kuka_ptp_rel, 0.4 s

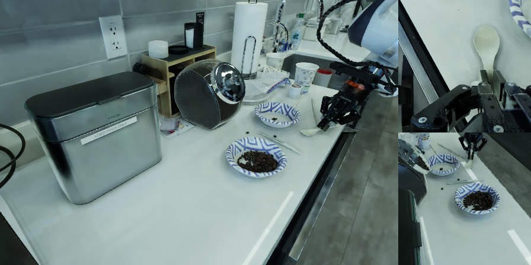R joints -13 15 -11 -134 48 126 36, 457 -75 20, 6 60 -80, 99 -12 -1, 9. Camera 81 566 406, 74 -38 -55, -45 -89 1

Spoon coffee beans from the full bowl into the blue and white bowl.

PTP_REL {A1 -0.17, A2 0.35, A3 0.11, A4 0.57, A5 -0.48, A6 -0.51, A7 0.34}
GRIP(0.0)
